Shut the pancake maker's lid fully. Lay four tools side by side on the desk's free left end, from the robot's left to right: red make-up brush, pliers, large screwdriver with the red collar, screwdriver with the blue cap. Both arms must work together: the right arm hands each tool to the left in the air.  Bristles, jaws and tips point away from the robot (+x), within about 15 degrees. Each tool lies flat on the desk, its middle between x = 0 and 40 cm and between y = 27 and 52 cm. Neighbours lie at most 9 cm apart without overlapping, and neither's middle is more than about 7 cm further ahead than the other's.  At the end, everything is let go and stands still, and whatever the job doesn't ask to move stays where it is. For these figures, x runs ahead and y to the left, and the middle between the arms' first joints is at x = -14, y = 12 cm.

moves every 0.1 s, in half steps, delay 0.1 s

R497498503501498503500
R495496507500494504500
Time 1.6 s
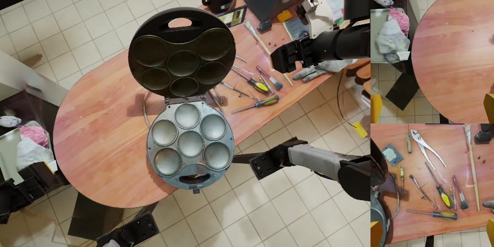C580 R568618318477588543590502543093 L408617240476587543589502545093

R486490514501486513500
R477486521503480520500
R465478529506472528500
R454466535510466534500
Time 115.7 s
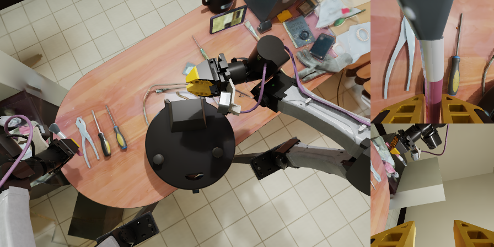C580 R502618295403500477496401517031 L410664261513590541576465555011

R528506511499516497500 L451550467462512515490
R526508510499516497500 L458542470466508510490
R527506509498516499500 L460552467461510510490
R527504509498516499500 L460558467459514512490
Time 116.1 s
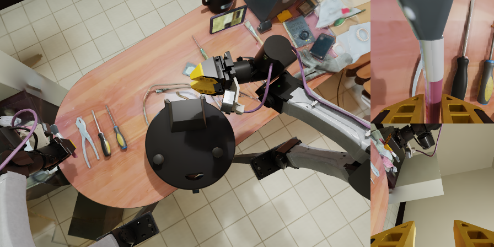C580 R504617297402500481497401517031 L403672259506596527581480554011

R523508507499514497500 L469548470465512507490
R522504509497514497500 L478554470464512505490
R521506506497514497500 L483550472468512504490
R522506509499514497500 L486546477471512503490
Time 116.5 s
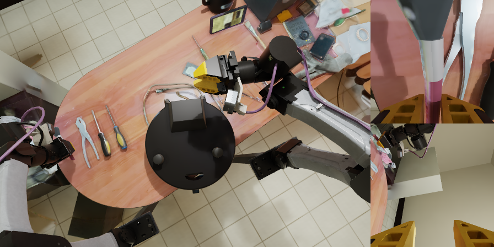C580 R506616298401500485497402517031 L397681257500599513585493551011

R521506506498514499500 L494544478474510500490
R519510506499512497500 L498538484481508499490
R517512505499512497500 L500532489486506499490
R517510505499510497500 L501528492488504497490
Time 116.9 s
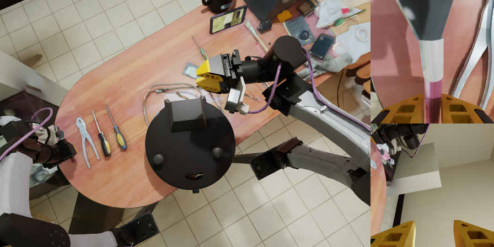C580 R508615299401500488498402517031 L395688256498600505588499548011

R516510504499508497500 L504522489489502496490
R516510504498508499500 L510522487488502493490
R514510501500508500500 L512522486490500494490
R516508502500510500500 L512526486490500494490
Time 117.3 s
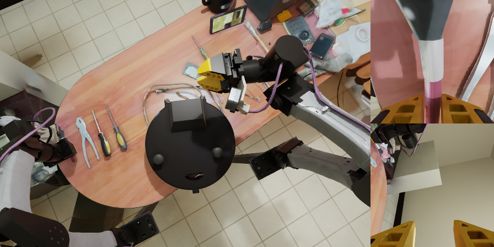C580 R508616299401501490497402518031 L394689256497600504588501547011

R516506502500510500500 L515526484490500492490
R516504502500510500500 L516530481488500491490
R516506502500508500500 L520530476487500490490
R514508501499508497500 L520526476487500490490
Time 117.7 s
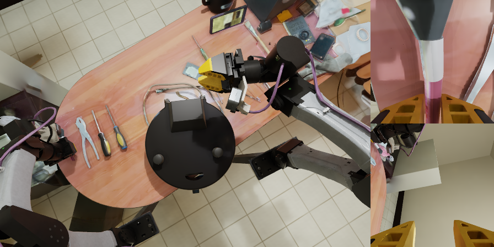C580 R509615299400500491498402517031 L393691257496600505588501547011

R513510501499508497500 L520522476487500490490
R513508501498506499500 L520520476487500488490
R511508500500506500500 L520520476487500488490
R511508500 L522520477487500488490
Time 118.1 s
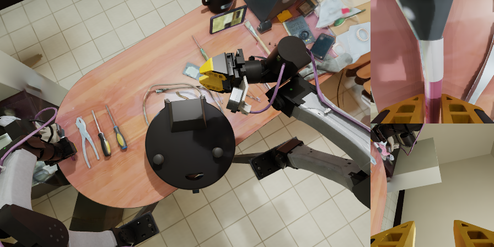C580 R510616299400501493498402518031 L393692257496600504588501547011

R506504500 L520516478488500491490
L518510481490500492490
L515504484492500493490
L511502489493500495490
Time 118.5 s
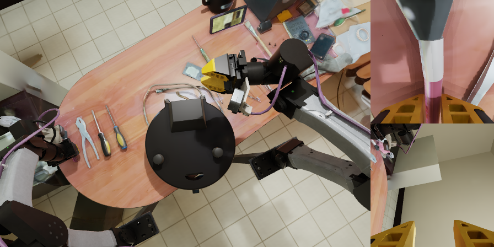C580 R511616300400501494498402518031 L395693255498600501588501547011

L507500494
L503498499
hold
L497496503
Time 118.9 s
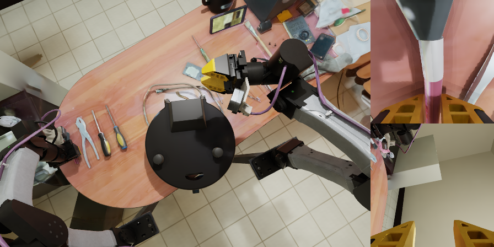C580 R511616300400501494498402518031 L396694254500600499589500546011

L497496503
L496496505
L496496505
L496496505
L496496505
L496496505
L496496505
L497498503
hold
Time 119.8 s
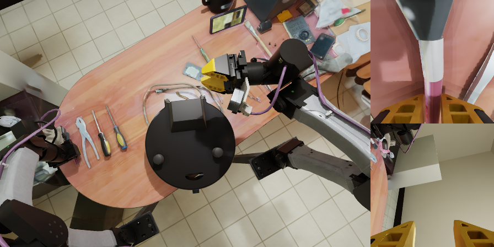C580 R511616300400501494498402518031 L396693255500600499589500546011

hold
L500500500502500501514
L500500500502500501514
L500500500502498501511
hold
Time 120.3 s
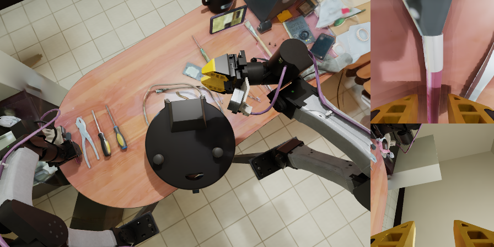C580 R511616300400501494498402518031 L396693255500600499589500546024

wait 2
L500494500
L500490500
L500470500
L500450500
L498416499
L497386503
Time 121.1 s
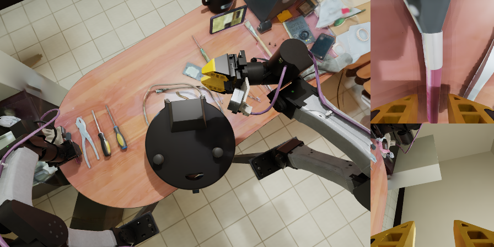C580 R511616300400501494498402518031 L395689255500600499589500546024

L499370502
L505372493
L511400483
L514426480495500496500
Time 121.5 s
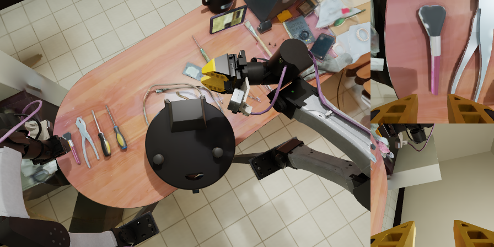C580 R511616300400501494498402518031 L394675257498600502589501546023

L514452480493500495500
L511466483
L507472488
L506476491
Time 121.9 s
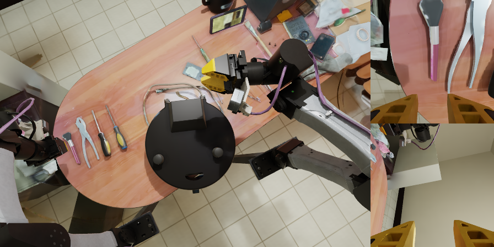C580 R511616300400501494498402518031 L395672255500600499589500546023

L504476495
L501476496
L501478498
L501482498
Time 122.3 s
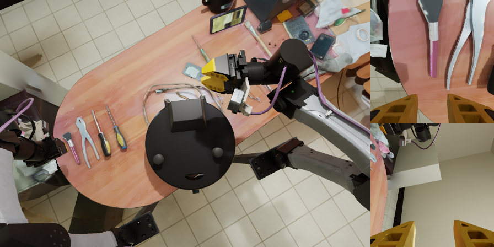C580 R511616300400501494498402518031 L395670255501600498589500546023

L501488498
L501494498
hold
hold
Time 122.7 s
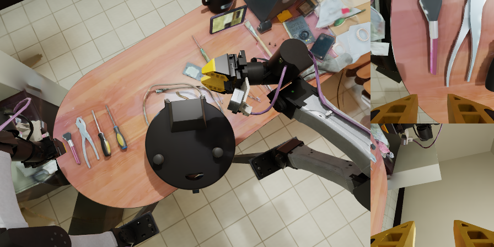C580 R511616300400501494498402518031 L395668255500600499589500546023

hold
hold
hold
hold
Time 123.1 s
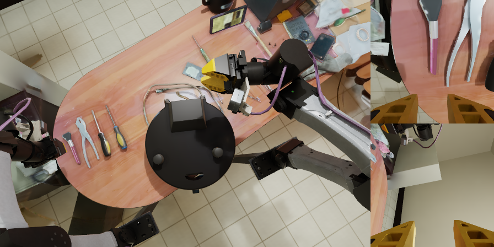C580 R511616300400501494498402518031 L395668255500600499589500546023

hold
hold
hold
hold
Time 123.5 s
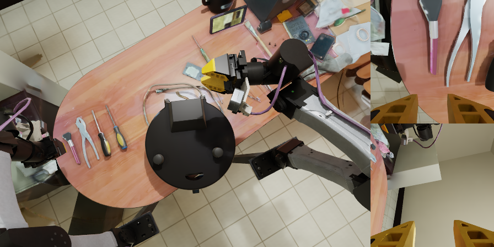C580 R511616300400501494498402518031 L395668255500600499589500546023

hold
hold
hold
hold
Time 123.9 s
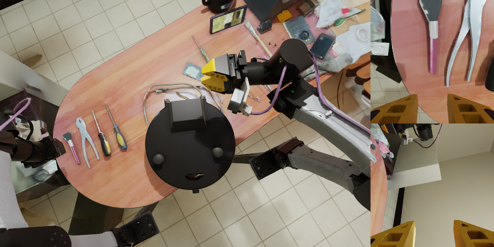C580 R511616300400501494498402518031 L395668255500600499589500546023

done
